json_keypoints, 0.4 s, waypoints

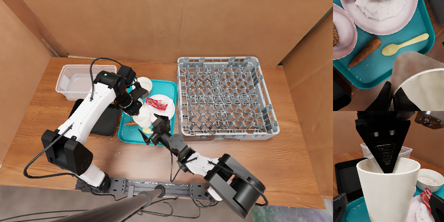R 268 56 183, 63 77 -9, 78 -63 0, 93. L 311 113 193, -5 -26 -96, -53 -81 25, 5. Camera 35 -36 872, 40 2 -92, 6 -100 1
{"right": {"points": [192.7, -36.4, 193.5, 224.2, 91.9, 182.9, 311.7, 20.9, 182.8]}, "left": {"points": [317.6, 143.8, 308.5, 304.6, 102.2, 196.0, 318.2, 122.8, 189.7]}}

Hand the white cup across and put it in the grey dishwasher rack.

{"right": {"points": [209.7, -15.0, 192.0, 243.2, 112.8, 181.5, 329.5, 40.5, 181.5]}, "left": {"points": [317.6, 143.8, 308.6, 306.1, 104.4, 195.3, 316.8, 120.6, 190.4]}}
